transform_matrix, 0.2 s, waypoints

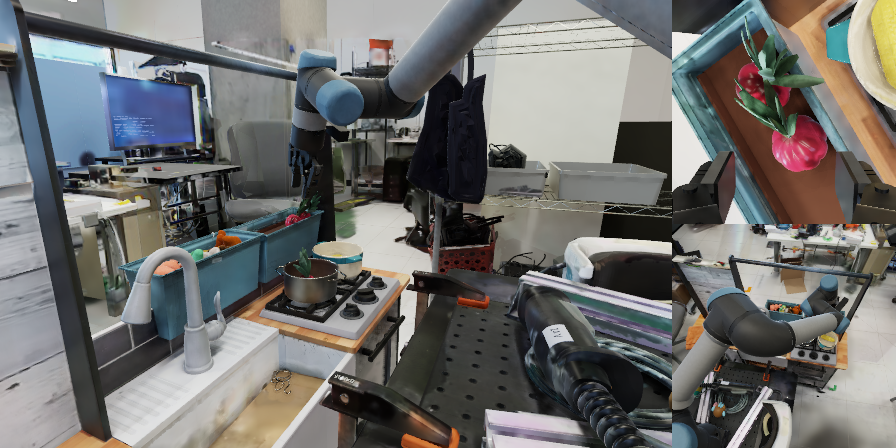R 777 -426 357, 30 -22 -93, -80 47 -37, 48. Camera 274 355 502, 45 -86 -25, -89 -46 0
matrix: -0.520 -0.800 0.299 0.777 -0.854 0.474 -0.216 -0.426 0.032 -0.368 -0.929 0.357; gripper: 0.048

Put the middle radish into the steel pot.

matrix: -0.420 -0.858 0.295 0.778 -0.904 0.367 -0.219 -0.432 0.080 -0.359 -0.930 0.356
